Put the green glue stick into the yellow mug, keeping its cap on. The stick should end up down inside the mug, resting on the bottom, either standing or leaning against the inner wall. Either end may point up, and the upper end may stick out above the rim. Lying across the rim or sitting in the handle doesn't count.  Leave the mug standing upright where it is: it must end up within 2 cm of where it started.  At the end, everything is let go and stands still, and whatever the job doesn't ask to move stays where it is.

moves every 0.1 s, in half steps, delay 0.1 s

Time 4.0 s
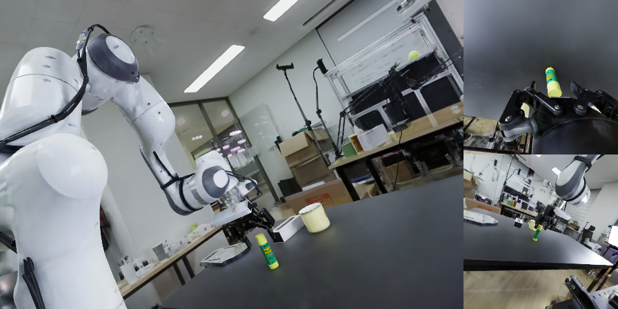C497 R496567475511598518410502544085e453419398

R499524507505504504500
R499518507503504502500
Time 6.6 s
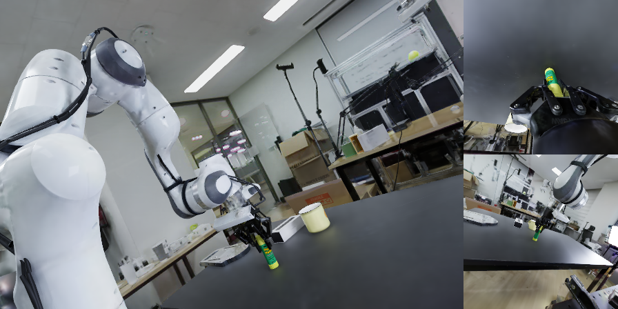C497 R496570476510598520411500545031e455421400

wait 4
R498474499
R498450499
R506406502498502499490
R512366504498504499490
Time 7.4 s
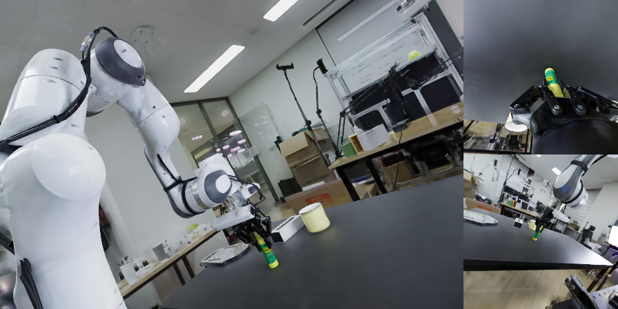C497 R496568476510597521411500545031e455420399

R533344513497506500490
R547338524496508502490
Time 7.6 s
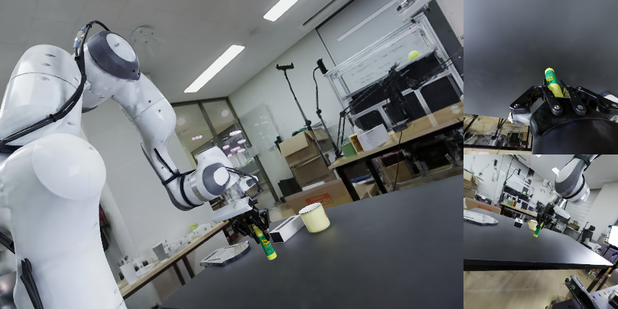C497 R498561478511597521411500546031e453417396

R562372534494510501490
R572408541494510501490
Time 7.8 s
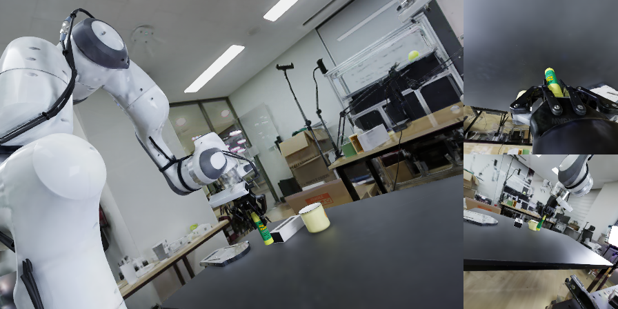C497 R502549480511597522412499547031e451413391

R575444546494510501490
R558470536493508499490
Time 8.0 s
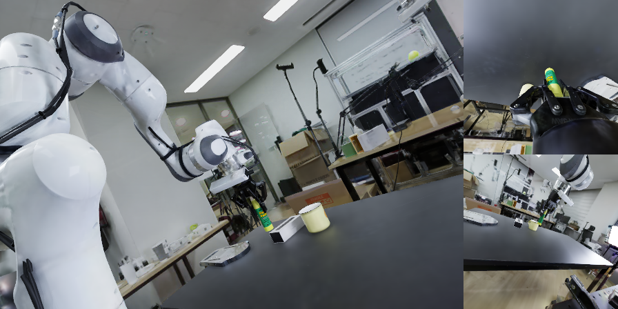C497 R507542483511597522413499549031e451411389

R565488541493508499490
R573498547493508499490
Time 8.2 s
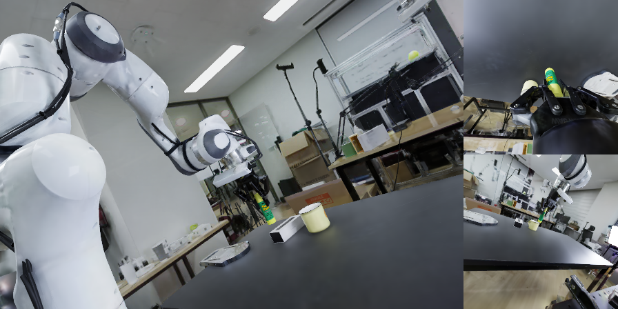C497 R511539485511597522413499550031e452412390

R585502557493508499490
R573504550494508501490
